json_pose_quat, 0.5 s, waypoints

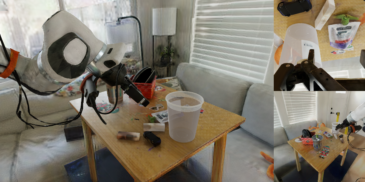R 535 -61 128, 60 -27 -75, 45 89 5, 72. Camera 136 -454 391, 64 67 -39, 71 -70 -3
{"arm": {"position": [0.535, -0.061, 0.128], "rotation": [0.346, 0.225, 0.909, -0.061], "gripper": 0.072}}

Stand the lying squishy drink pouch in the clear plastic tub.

{"arm": {"position": [0.546, -0.025, 0.074], "rotation": [0.334, 0.174, 0.925, -0.060]}}
